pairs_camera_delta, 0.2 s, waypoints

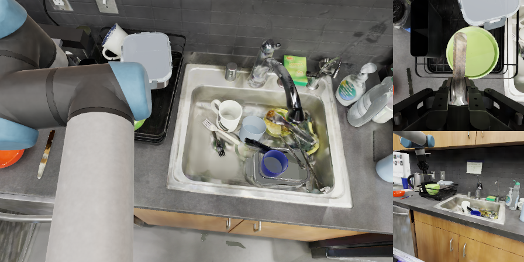R -256 -76 581, 0 23 97, 99 14 -3, 18. Camera 753, 0 -45 -89

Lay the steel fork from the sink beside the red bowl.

position x=-122 y=-29 z=+59 rotation rx=-0.2 ry=-0.2 rz=-1.5 grip=-18
